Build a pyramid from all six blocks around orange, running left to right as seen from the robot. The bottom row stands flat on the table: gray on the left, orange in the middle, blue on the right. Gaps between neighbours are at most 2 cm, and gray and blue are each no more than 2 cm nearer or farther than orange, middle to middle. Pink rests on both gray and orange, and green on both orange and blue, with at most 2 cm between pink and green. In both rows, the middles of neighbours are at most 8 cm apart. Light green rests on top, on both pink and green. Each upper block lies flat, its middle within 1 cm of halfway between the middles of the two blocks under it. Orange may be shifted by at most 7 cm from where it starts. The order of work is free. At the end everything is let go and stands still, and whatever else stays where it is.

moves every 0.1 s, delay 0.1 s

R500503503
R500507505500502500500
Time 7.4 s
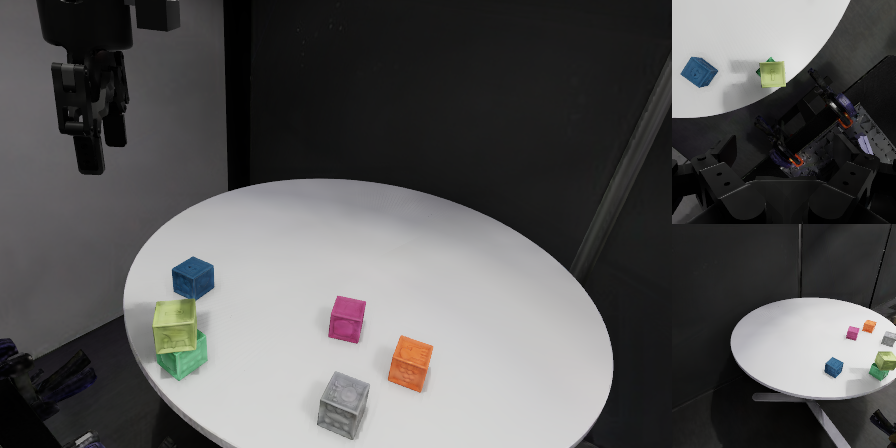C527 R438544363498600497520498402085

R501522517501507499500
R501535527501511499500
R501550542501515500500
R501555548500517500500
R501559553500519500500
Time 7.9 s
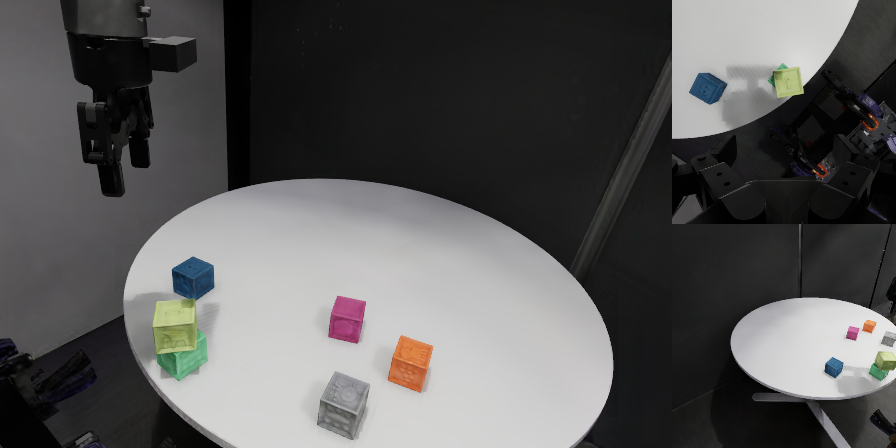C527 R439554372500600499509499400085

R501559553500520500500
R500560553500520501500
R500560552500520500500
R500559552500519500500
R501559552500519500500
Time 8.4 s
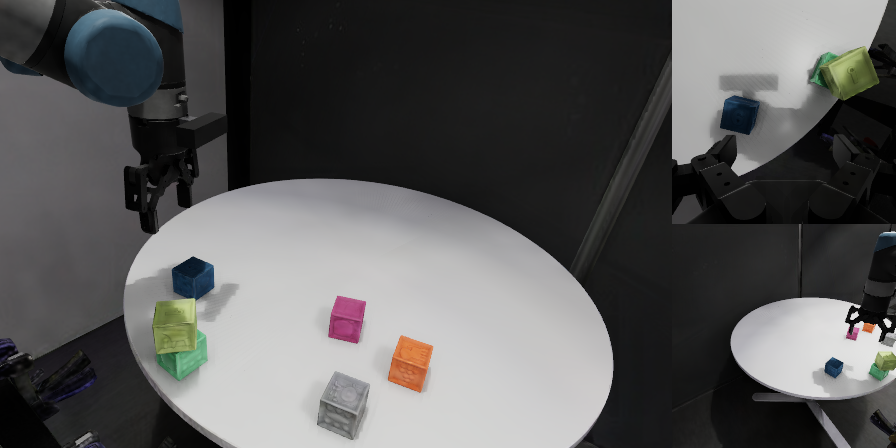C527 R440582398500600500475500403085

R501553546500517501500
R501549540500515500500
R500532525500509500500
R499521514500505500500
R498507503
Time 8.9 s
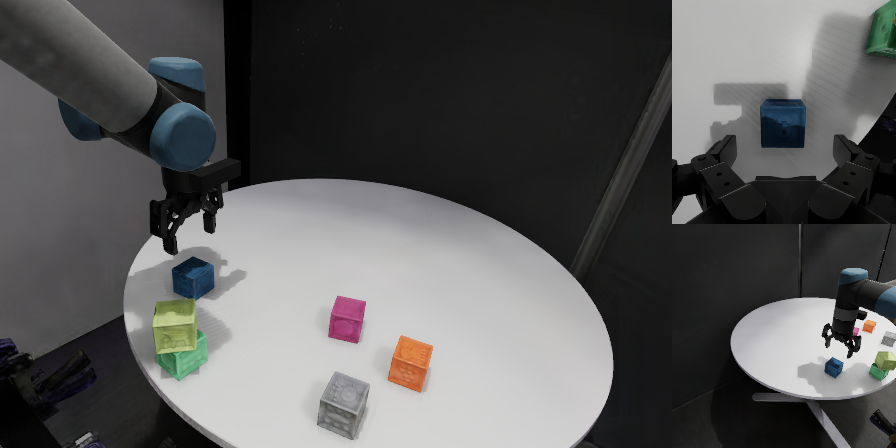C527 R441602416500600500454500411085

R498504502
R498502500
R498502500
R498502499
R498502499
R499501499
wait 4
R500508499
R500515499
R500527498
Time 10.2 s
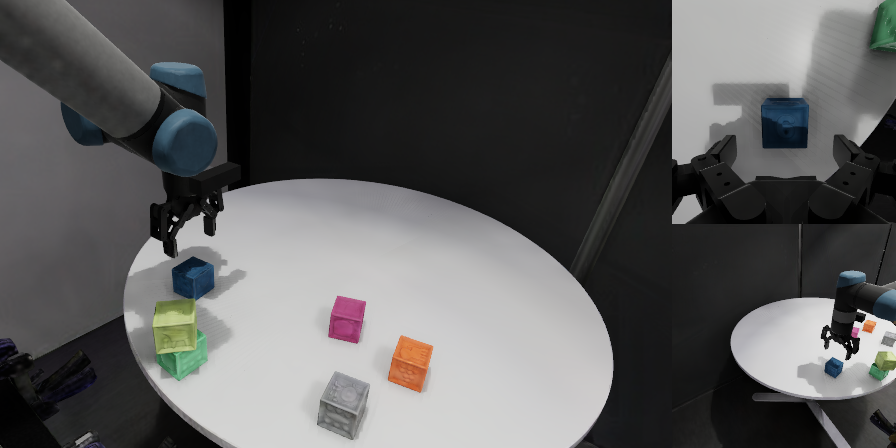C527 R440604417500600500454500411085

R500534498
R500537498
R500535499
R501527500
R501522500
